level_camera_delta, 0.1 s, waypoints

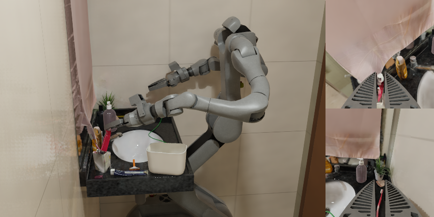R -71 622 2067, -93 37 -7, -11 -9 99, 24. L -245 638 1501, -86 42 29, 45 33 83, 18. Camera 836, 0 34 94, 100 0 0

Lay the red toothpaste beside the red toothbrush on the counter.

R499500500500500500502 L501495502500500500482
